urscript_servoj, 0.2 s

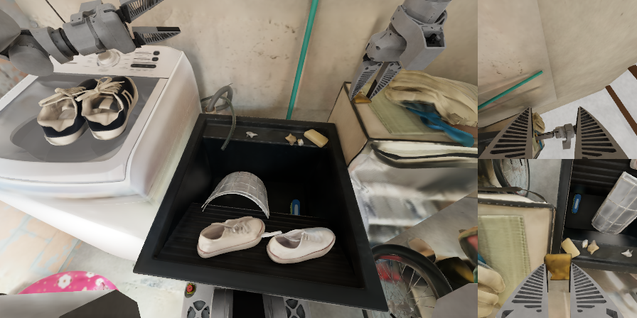R joints 87 -53 -139 -83 -13 67 53, 540 -337 232, 19 -1 -98, 2 100 -1, 42. L joints -27 55 70 -43 -106 69 -68, 654 193 401, 35 -93 12, -35 -1 94, 80. Base. Head 0 51. Camera 46 23 546, 64 -1 -77, -2 -100 -1
servoj([1.5259, -0.9335, -2.4180, -1.4470, -0.2203, 1.1621, 0.9166]) # right
rq_move(166) # right
servoj([-0.4681, 0.9583, 1.2256, -0.7498, -1.8472, 1.2035, -1.1920]) # left
rq_move(86) # left
set_base([0.000, 0.000, 0.0000])
set_head([-0.0001, 0.8853])

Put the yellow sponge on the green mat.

servoj([1.5950, -0.9307, -2.5347, -1.4425, -0.3632, 1.1782, 0.7311]) # right
rq_move(172) # right
rq_move(82) # left
set_base([0.000, 0.000, 0.0004])
